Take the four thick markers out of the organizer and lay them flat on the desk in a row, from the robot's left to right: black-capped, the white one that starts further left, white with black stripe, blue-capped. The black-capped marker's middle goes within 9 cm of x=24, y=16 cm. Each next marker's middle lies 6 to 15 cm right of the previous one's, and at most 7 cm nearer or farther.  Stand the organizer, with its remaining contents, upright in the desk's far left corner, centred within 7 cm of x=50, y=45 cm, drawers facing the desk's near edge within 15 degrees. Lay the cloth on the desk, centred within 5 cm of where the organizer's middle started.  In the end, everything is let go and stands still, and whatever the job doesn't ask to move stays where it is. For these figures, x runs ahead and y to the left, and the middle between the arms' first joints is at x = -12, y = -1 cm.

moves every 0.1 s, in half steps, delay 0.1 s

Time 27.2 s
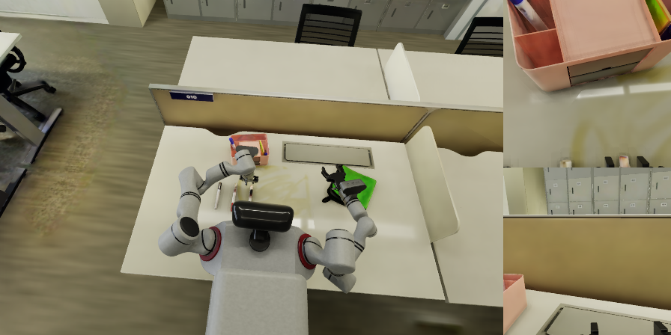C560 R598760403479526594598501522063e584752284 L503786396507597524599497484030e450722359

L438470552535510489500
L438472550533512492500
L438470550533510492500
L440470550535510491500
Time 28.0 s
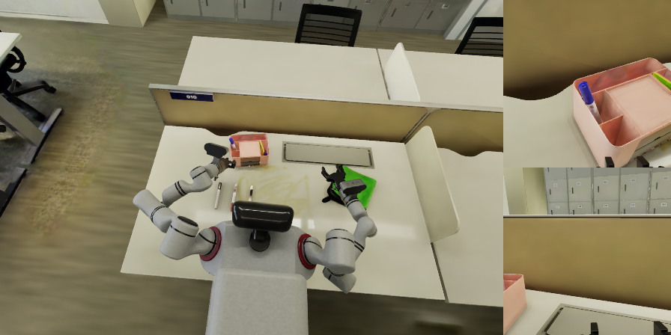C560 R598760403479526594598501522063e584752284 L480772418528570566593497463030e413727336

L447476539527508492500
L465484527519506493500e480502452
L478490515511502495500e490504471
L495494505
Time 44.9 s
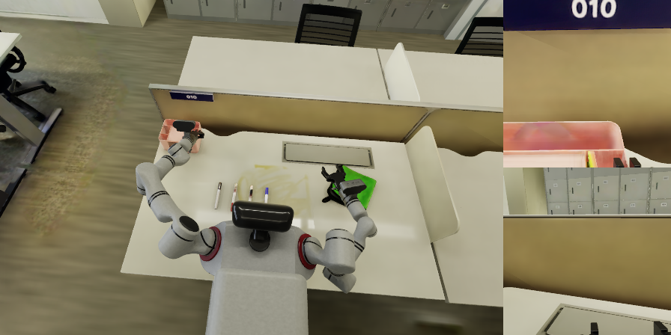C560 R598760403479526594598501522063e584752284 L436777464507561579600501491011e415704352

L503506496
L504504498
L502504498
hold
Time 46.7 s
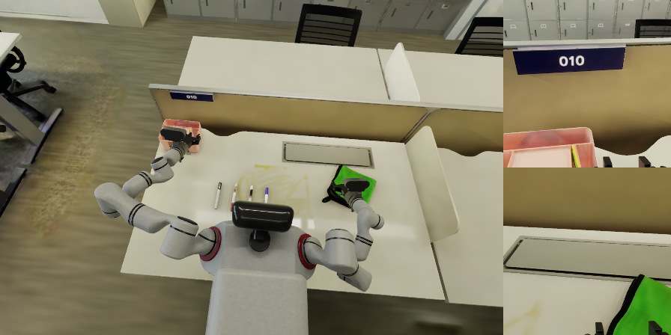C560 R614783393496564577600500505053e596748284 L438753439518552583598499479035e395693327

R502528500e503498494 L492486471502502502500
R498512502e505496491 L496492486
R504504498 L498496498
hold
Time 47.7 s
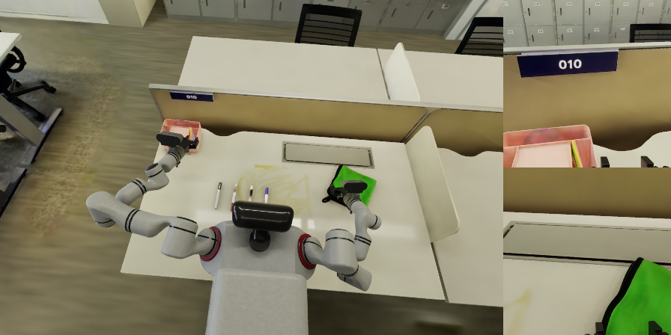C560 R615790393497566575600500504053e596748284 L437751433520551584597500478039e392692320

R498514502
R498510500
R498510500e507496491
R498514500e507494491
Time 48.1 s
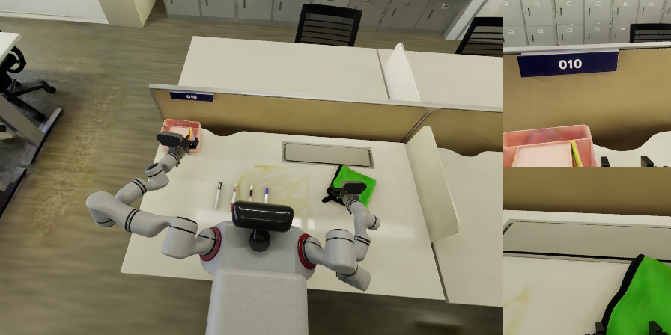C560 R615792393497566575600500504053e596748284 L437751433520551584597500478039e392692320

R501512496
R500500500
R500500500500500500500
hold
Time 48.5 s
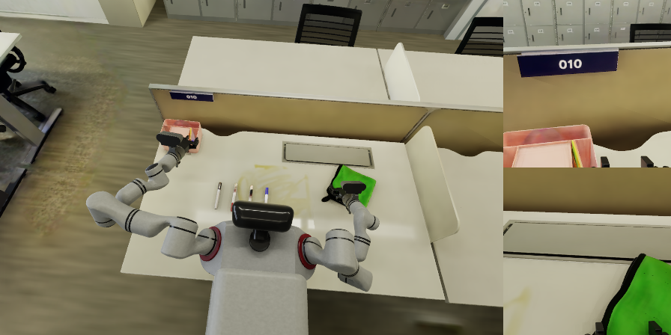C560 R614792394497565576600500504052e597748283 L437751433520551584597500478039e392692320

hold
R500506498
R500508498
R500506498500500500460
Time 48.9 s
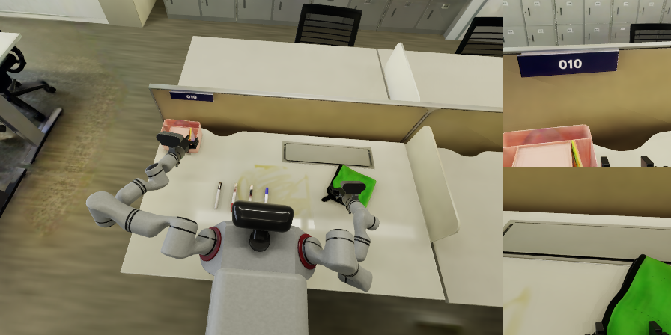C560 R614792394497565576600500504052e596748283 L437751433520551584597500478039e392692320

R500506498498500500460
R498506498498500500460
R496504499498500500479
R498502500500500500489
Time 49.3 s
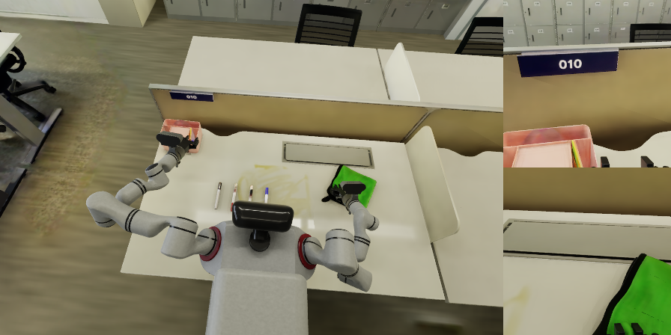C560 R615793394498565576600500503011e596748283 L437751433520551584597500478039e392692320

R498500500500498500489
R498500500500500502489
R498490500
R494480503
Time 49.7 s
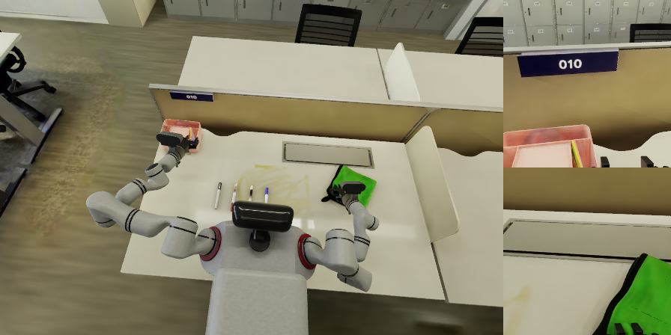C560 R614793394497565576600500503011e596748283 L437751433520551584597500478039e392692320

R491458509
R489442511
R491450511501498496491
R495466507502498498491
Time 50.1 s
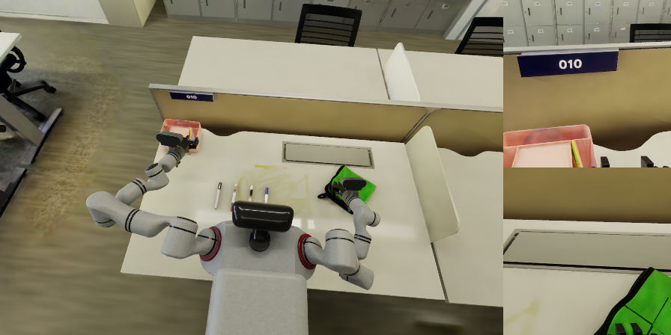C560 R612785395497566575600501503009e598747284 L437751433520551584597500478039e392692320

R501482504502500500491
R502490504
R500494502
R500494502
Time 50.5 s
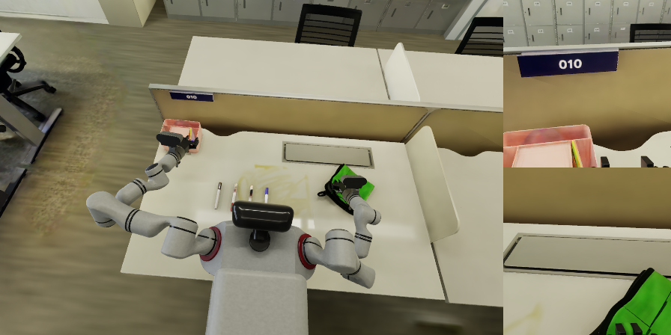C560 R611783395497565576600501503009e599747285 L437751433520551584597500478039e392692320

R500494502
R500496502
R502496502
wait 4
R493500505500498498491
R487500508
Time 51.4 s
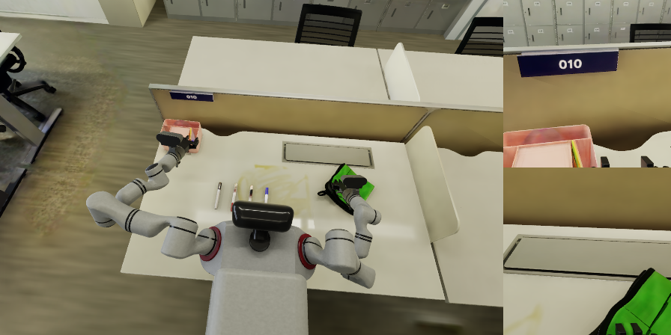C560 R612782395497565576600500503009e599747286 L437751433520551584597500478039e392692320

R468500516500494500491
R455502524500490502491
R434502535502488502491
R424502540502488502491
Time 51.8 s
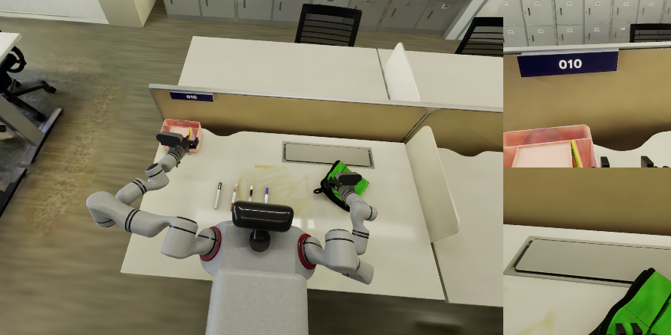C560 R605782399494565576600500508009e598748289 L437751433520551584597500478039e392692320

R411500548502484502491
R410500550502484502491
R406500550502484502491
R406500550502482502491e496498549
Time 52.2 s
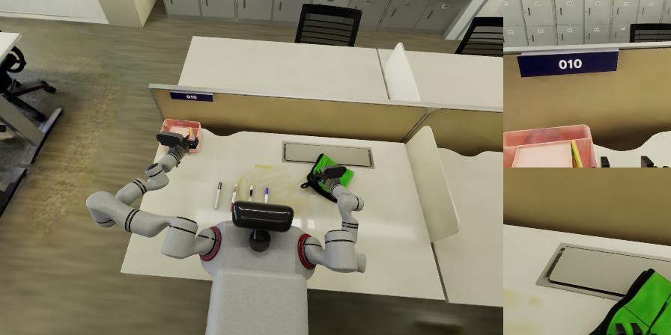C560 R587782409485563576598500519009e595749298 L437751433520551584597500478039e392692320

R405500548502484502491e498494549
R409498546502486500491
R405498543502486500491
R400500539502484500491
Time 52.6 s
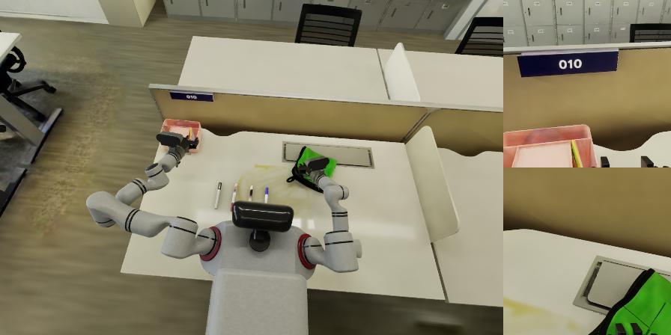C560 R568782419476563574595500530009e593749308 L437751433520551584597500478039e392692320

R398500535502486500491e484492546
R397500533502488502491e486488546
R401500531504488499491
R401500527502490500491
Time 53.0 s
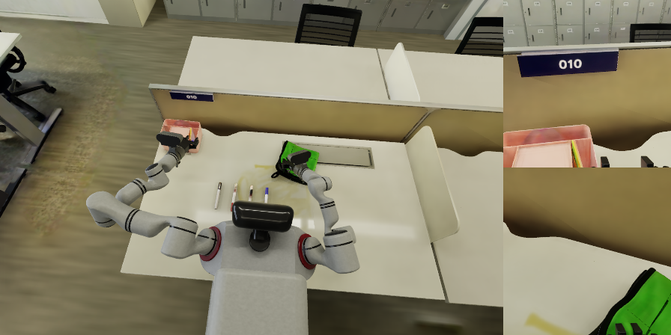C560 R548782426469561573592500539009e588747318 L437751433520551584597500478039e392692320

R390500520500490500491
R391500518502490500491e470482546
R391502516502490500491e476478545
R402500521502492498491
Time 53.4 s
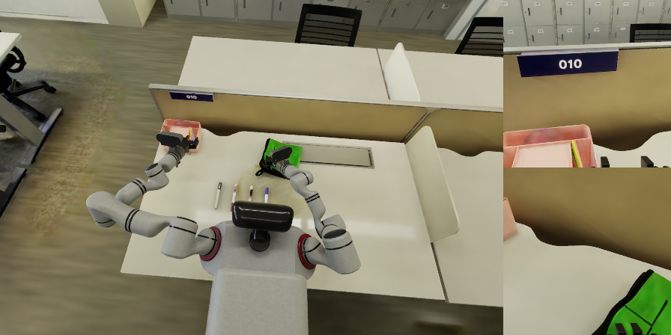C560 R526783430465561571590501544009e579745326 L437751433520551584597500478039e392692320

R395498518502492500491
R389498514502490502491
R401506513502492502491e459470540
R410512510e460468537
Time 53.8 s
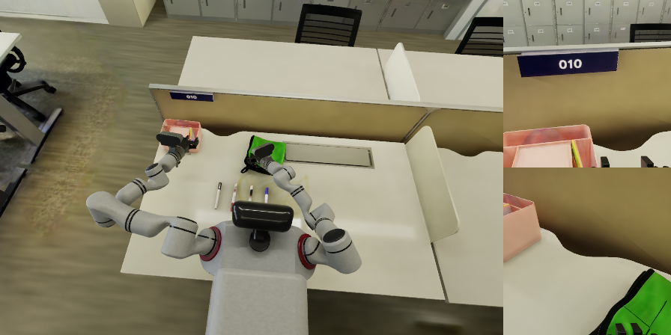C560 R505784434461560569587501549009e569741334 L437751433520551584597500478039e392692320

R429518509
R430522507
R438524502
R444522501
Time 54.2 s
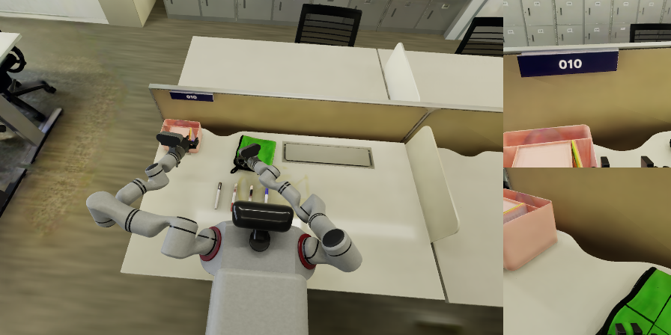C560 R491788436461560569587501549009e561735339 L437751433520551584597500478039e392692320

R462516501
R474506501
R488504500500498498531
R496504499500498498531
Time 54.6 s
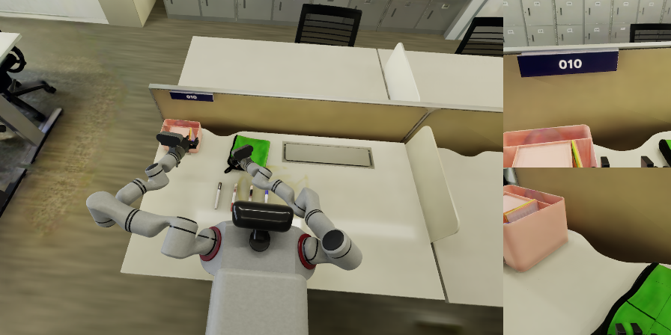C560 R484791437460560569587500550012e556730343 L437751433520551584597500478039e392692320

R500504500500498500524
R504506499500500500507e507494507
R504504499e505494507
R504502501
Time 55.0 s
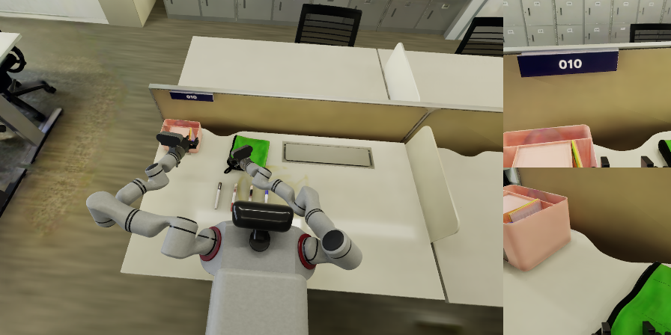C560 R484791436459560569586500550039e556729343 L437751433520551584597500478039e392692320

hold
hold
hold
hold
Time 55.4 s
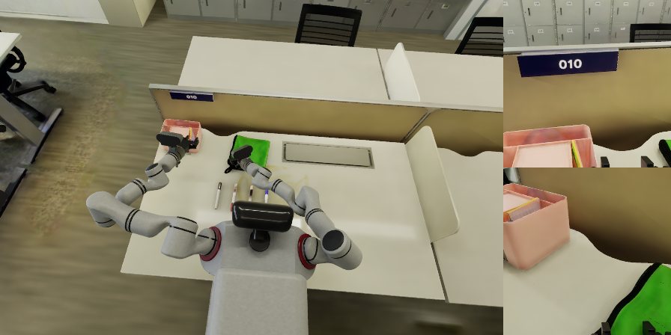C560 R484792437460560569586500551039e556729344 L437751433520551584597500478039e392692320

hold
hold
hold
hold
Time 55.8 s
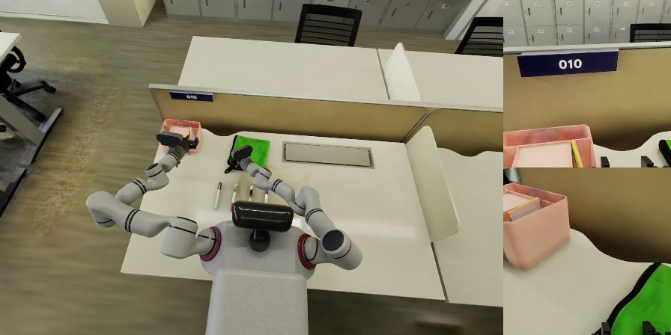C560 R484792436460560569586500551039e556729344 L437751433520551584597500478039e392692320

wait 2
R502490500
R502480498
R507460491
R516446484e545484520
